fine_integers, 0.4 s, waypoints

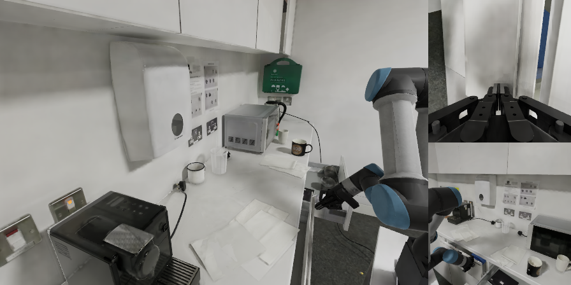R 329 -255 -70, 63 3 -78, 78 4 63, 1. Camera 412 699 576, 41 -84 -35, -90 -44 -2
32860,-25539,-6996,17875,18822,6593,110

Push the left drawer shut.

35798,-25448,-6996,17563,17987,7214,0
